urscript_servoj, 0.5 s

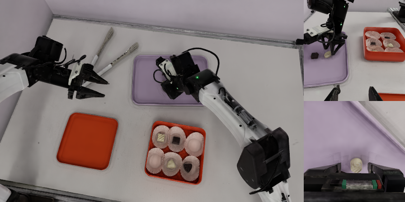R joints 36 150 132 -43 -5 -11, 490 -20 25, 33 36 -87, -75 66 -1, 49. L joints -9 110 80 -38 66 67, 377 188 169, 1 -92 -39, -100 -1 0, 35. Camera 131 -14 758, 36 7 -93, 15 -99 -1
servoj([0.6328, 2.6211, 2.3100, -0.7439, -0.0940, -0.1839]) # right
rq_move(117) # right
servoj([-0.1496, 1.9283, 1.3946, -0.6695, 1.1505, 1.1709]) # left
rq_move(156) # left

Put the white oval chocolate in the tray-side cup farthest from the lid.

servoj([0.6420, 2.6718, 2.3655, -0.7330, -0.0941, -0.1700]) # right
rq_move(157) # left
